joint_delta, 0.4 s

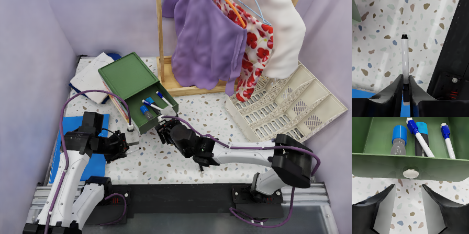R joints 68 88 49 19 31 6, 239 73 179, 78 56 -29, 60 -80 7, 43. L joints -6 47 46 -71 36 60, 133 214 153, 19 -60 -78, -95 -30 1, 9. Camera -157 31 973, 48 -1 -88, -1 -100 1

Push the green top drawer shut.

R459572588533473496501 L500500500500500500491
